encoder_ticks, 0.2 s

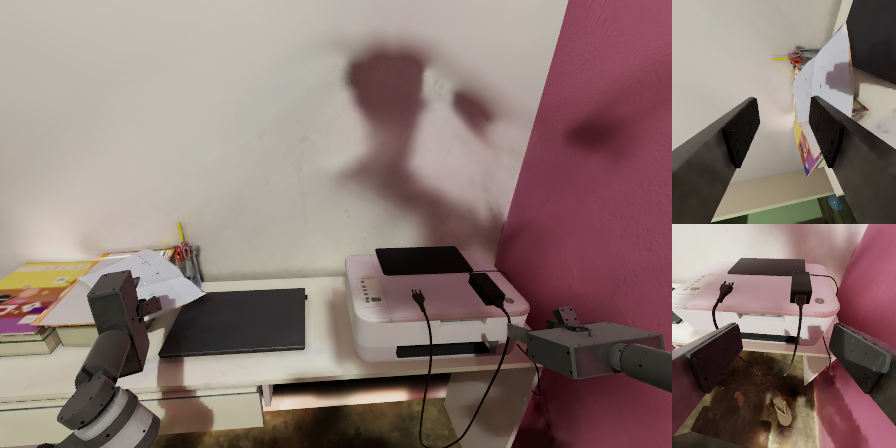R joints 127 -64 59 114 16 -76 -148, 603 -376 217, 85 16 -50, 18 -98 -1, 76. L joints -106 -80 135 -109 54 79 26, 669 410 243, 91 37 -17, -16 -7 -99, 42. Torso joints 503. Base. Camera 142 0 656, 90 0 -43, 0 -100 1
3490,1322,2717,3349,2229,1186,360,76,840,1134,3585,805,2665,2943,2343,42,503,0,0,2048

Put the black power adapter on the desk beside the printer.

3490,1321,2717,3349,2229,1186,360,76,840,1134,3585,805,2665,2943,2343,40,503,9,3,2044
